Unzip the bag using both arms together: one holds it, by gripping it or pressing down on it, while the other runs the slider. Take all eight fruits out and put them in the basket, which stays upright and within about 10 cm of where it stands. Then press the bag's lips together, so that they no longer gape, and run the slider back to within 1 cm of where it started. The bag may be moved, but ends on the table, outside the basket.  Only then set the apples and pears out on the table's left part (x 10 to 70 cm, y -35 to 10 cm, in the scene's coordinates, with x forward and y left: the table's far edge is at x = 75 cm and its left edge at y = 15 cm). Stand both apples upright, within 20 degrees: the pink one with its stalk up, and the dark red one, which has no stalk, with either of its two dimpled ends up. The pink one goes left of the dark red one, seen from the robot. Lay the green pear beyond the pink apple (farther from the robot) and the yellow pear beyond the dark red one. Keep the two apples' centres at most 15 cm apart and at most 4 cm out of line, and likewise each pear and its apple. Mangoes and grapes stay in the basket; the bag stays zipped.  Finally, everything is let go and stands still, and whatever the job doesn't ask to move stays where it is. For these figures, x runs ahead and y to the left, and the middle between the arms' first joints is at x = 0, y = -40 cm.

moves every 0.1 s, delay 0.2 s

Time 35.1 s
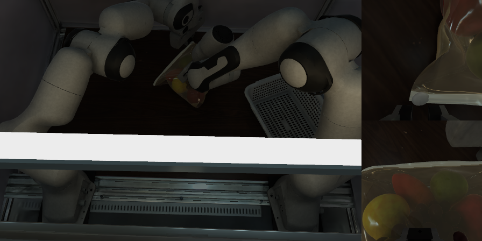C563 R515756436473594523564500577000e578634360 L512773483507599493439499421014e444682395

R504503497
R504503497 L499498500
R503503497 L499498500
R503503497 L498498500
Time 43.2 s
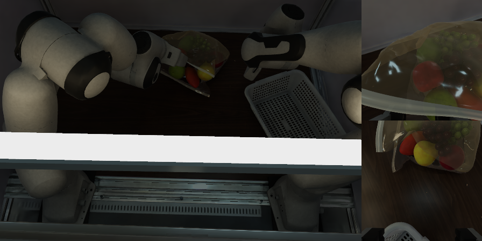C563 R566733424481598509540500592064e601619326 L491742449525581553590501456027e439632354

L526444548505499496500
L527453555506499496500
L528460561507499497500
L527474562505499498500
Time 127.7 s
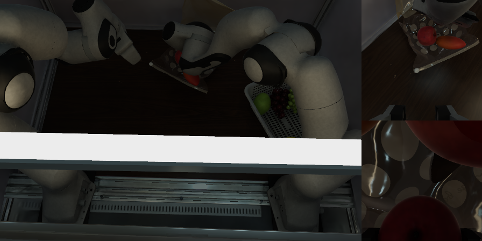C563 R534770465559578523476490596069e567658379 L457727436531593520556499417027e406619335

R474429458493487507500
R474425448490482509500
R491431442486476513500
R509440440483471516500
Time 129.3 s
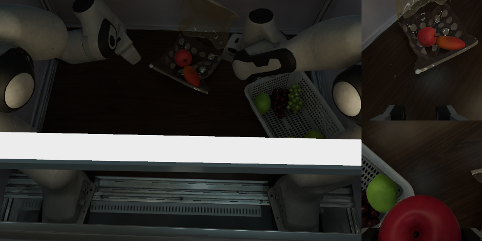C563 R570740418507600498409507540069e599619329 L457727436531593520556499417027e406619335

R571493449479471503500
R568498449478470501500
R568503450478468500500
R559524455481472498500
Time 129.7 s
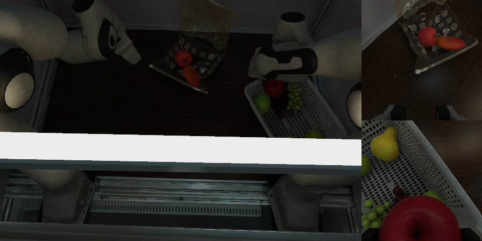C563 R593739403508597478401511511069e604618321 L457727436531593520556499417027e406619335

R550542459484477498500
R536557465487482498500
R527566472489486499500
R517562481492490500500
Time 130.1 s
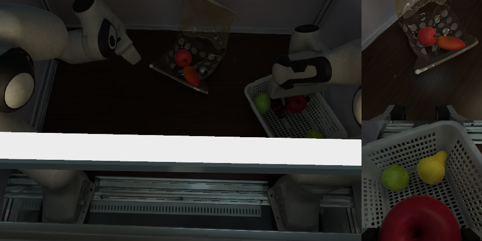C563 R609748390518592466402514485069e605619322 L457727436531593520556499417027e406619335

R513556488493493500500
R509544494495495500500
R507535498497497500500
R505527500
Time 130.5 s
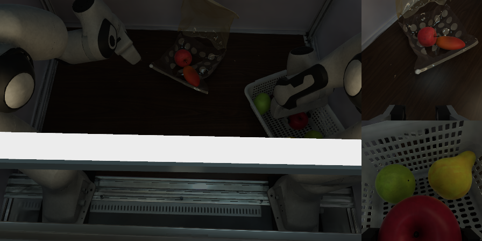C563 R613764383522590462404513475069e605620335 L457727436531593520556499417027e406619335

R504521502
R504514503
R503510504
R503506505
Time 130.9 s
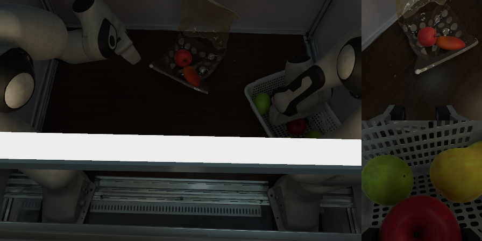C563 R614770382522590461404512474069e605622343 L457727436531593520556499417027e406619335

R503505506
R503504506
R503504506
R503504505
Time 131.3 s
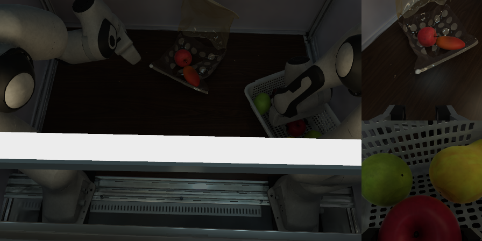C563 R614771382522590461404512474069e605622345 L457727436531593520556499417027e406619335

R502503504
R501502502
hold
hold
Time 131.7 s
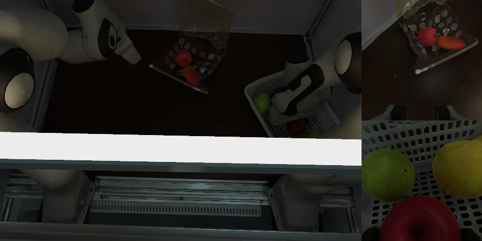C563 R615772383522589461404513474069e606623347 L457727436531593520556499417027e406619335

hold
hold
hold
R500499499500500500514
R500499499500500500510
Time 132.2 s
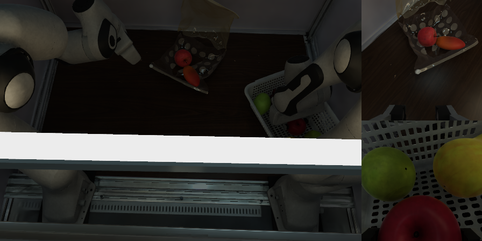C563 R615772383522589461404513474069e606623348 L457727436531593520556499417027e406619335

R500499499500500500507
hold
hold
hold
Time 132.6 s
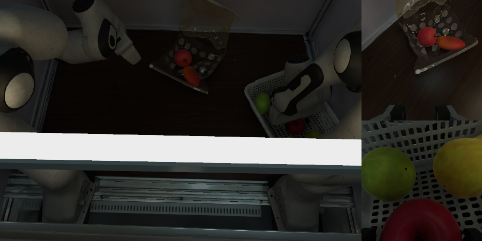C563 R615772383522589461404513474078e606623348 L457727436531593520556499417027e406619335

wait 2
R498484502
R496469506
R489448512502501501500
R481431518504501503500
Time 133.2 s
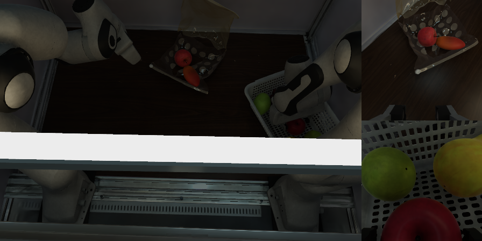C563 R615770384523589461404513474078e605622344 L457727436531593520556499417027e406619335

R467424523507501505500
R456422526508501506500
R439441528511501508500
R427460529513502509500
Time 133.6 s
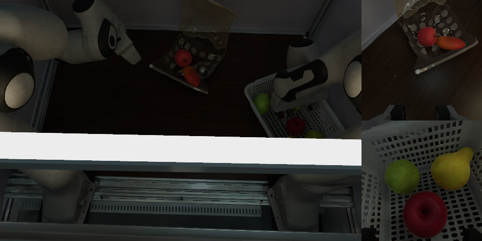C563 R610752392522592466404515478078e605619329 L457727436531593520556499417027e406619335

R419480529513503509500
R415493531513504508500
R413500533513504508500
R413504536513504508500
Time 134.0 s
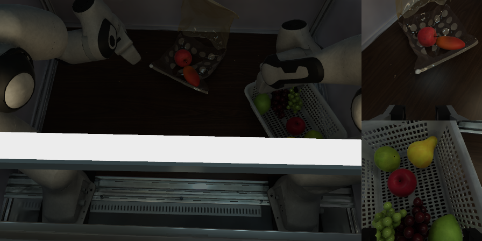C563 R590741402515597482402512481078e604618320 L457727436531593520556499417027e406619335

R412507538512505508500
R412508539512505508500
R411508539512505507500
R411508540512505507500
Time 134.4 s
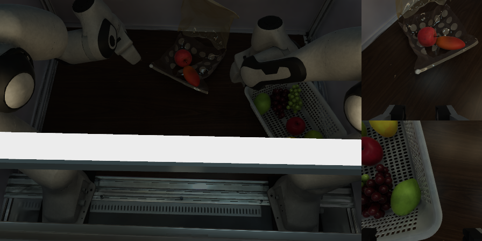C563 R566740413509600500401509486078e600619326 L457727436531593520556499417027e406619335

R412508541513504506500
R412509541513504505500
R412509542514504505500
R411509542514504505500
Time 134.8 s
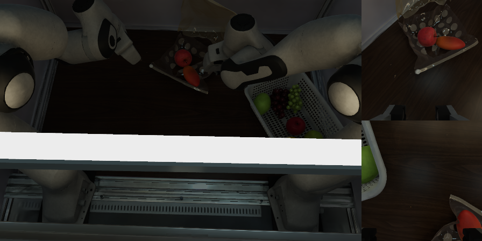C563 R542739424504599516400505492078e593622338 L457727436531593520556499417027e406619335

R412511544514504505500
R413513546515505505500
R431527552512504504500
R447539556509503503500
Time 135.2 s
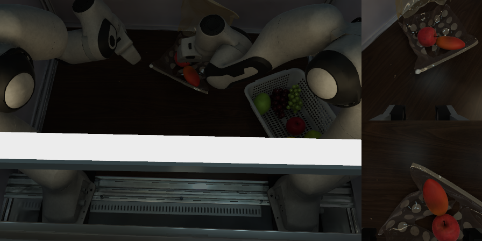C563 R519739436501595532400502496078e585628351 L457727436531593520556499417027e406619335

R466543551506502502500
R478540544504502502500
R484527529503501501500
R485515517
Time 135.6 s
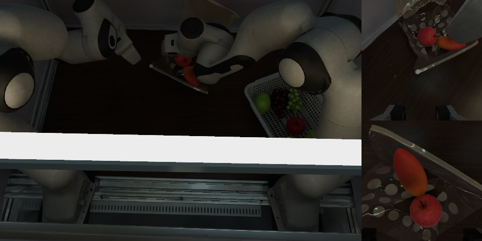C563 R510749449500592539400500499078e577636362 L457727436531593520556499417027e406619335

R485505509
R486500504
R489500503
R491501502
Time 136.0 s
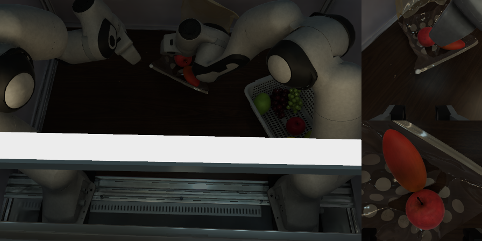C563 R509753453500592540400500500078e574640367 L457727436531593520556499417027e406619335

R493502502
R495503502
R497502502
hold
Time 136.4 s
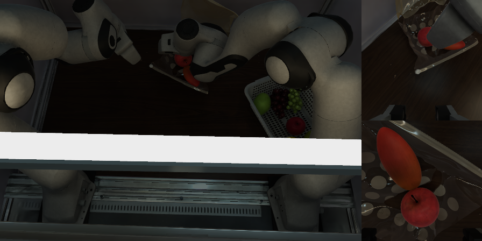C563 R506752453499591541400500499078e573641367 L457727436531593520556499417027e406619335

hold
hold
hold
hold
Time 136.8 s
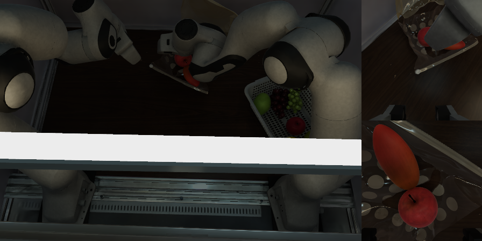C563 R506753454499591541400500499078e572642367 L457727436531593520556499417027e406619335

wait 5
R504510502504496503500
R507520505508492506500
R509530508510489508500
R509536508509489508500
R504535508505493506500
R498531510502496504500
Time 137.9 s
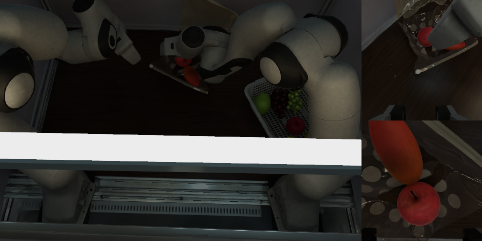C563 R509758456491586550401495490078e570645369 L457727436531593520556499417027e406619335

R491526513501498502500
R488524516
R489523516
R490523516
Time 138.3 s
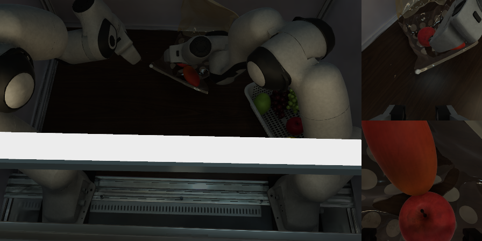C563 R510767458489585551401495487078e566651372 L457727436531593520556499417027e406619335

R492517513501499503500
R494511509501499503500
R495506506
R496502504
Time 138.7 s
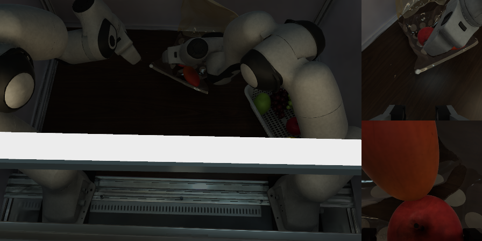C563 R508772462488585552401494487078e563655374 L457727436531593520556499417027e406619335

R496501503
R497501502
R498502502
R499502501
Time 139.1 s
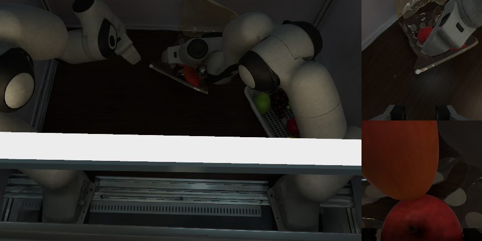C563 R508772462487584552401493486078e563657375 L457727436531593520556499417027e406619335

hold
hold
hold
hold
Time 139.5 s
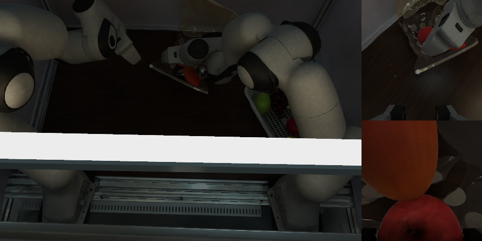C563 R507773463486584552401493486078e562657375 L457727436531593520556499417027e406619335

hold
R500499500500500500495
R500500500500500500495
R500500500500500500494
R501500500499500500494
R501500500499500500494
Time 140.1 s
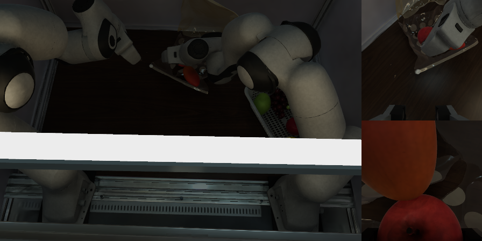C563 R507773463486584552401492486071e562658375 L457727436531593520556499417027e406619335

R501500500499500500494
R501500500499500500495
R501500500499500500495
R501499500500500500507
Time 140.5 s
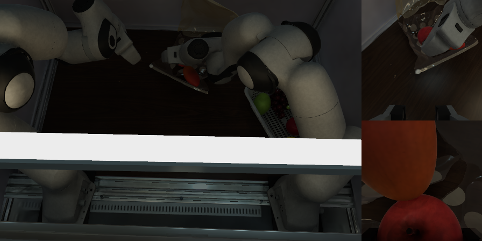C563 R507773463486584552401492486068e562658375 L457727436531593520556499417027e406619335

hold
R501484495
R503469490
R505449476497502499500
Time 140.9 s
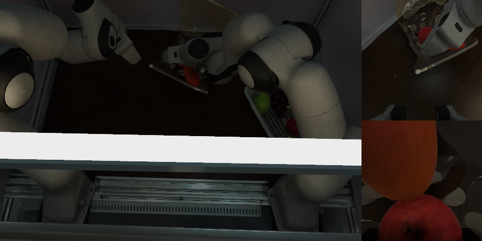C563 R507773463486584552401492486068e564656375 L457727436531593520556499417027e406619335

R509434462494504497500
R514424447491506496500
R519420436489507495500
R538431429485509494500
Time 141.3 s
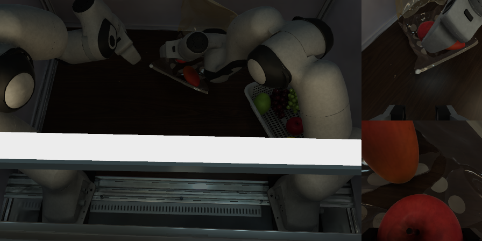C563 R505758458486586549401491489068e570647370 L457727436531593520556499417027e406619335

R555444426482510493500
R576467430480512493500
R589484435479512493500
R595496439478513495500
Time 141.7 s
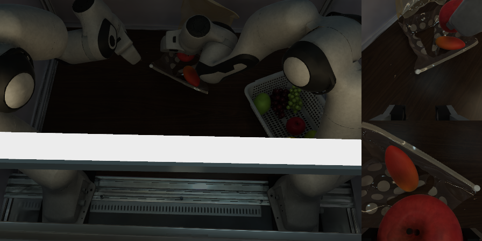C563 R513739442494593536400493501068e583631356 L457727436531593520556499417027e406619335

R595500440478513496500
R593499441478514497500
R590497441479514498500
R587496441479514499500
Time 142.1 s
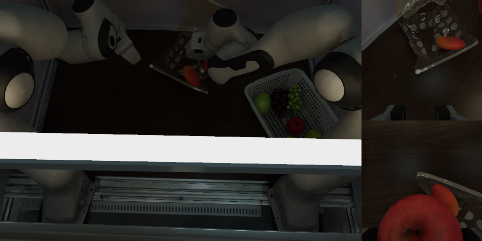C563 R538739427500599513401498515068e592623342 L457727436531593520556499417027e406619335

R586495442479514501500
R586496443479514502500
R585496444479514503500
R583498443479514504500
